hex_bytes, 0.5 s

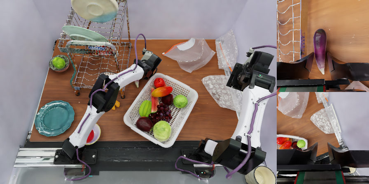R 431 701 433, 25 77 58, 92 0 -40, 38. L 1 925 647, -23 69 68, 94 33 -2, 49. Camera 954, 1 87 49, 100 -1 0

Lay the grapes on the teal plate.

80080080080080080090CA8E6F750F85A9397AE6B3
